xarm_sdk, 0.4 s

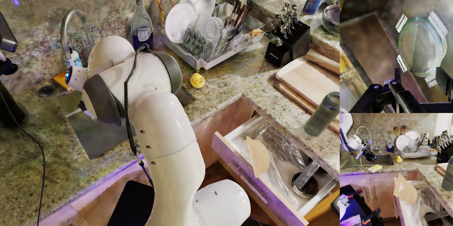R 514 384 154, 48 -51 -71, -19 73 -66, 54. Camera -158 12 1023, 58 19 -79, 31 -95 0
arm.set_servo_cartesian([514.2, 383.6, 154.3, -137.2, 14.8, -152.2])
arm.set_gripper_position(519)

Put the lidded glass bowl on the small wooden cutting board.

arm.set_servo_cartesian([517.9, 403.8, 107.6, -137.9, 14.6, -153.9])
arm.set_gripper_position(522)
